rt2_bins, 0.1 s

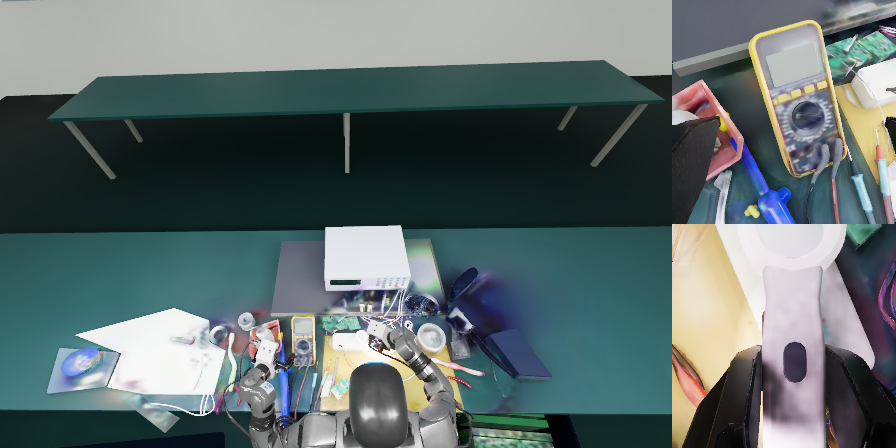R 292 -46 76, 17 47 -86, 92 -40 -3, 26. L 227 274 219, 74 -32 -59, -37 -93 5, 82. Camera -58 72 1180, 64 2 -76, 0 -100 -3

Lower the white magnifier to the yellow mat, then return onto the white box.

0 131 131 127 128 128 128 217 128 128 128 128 128 128 0
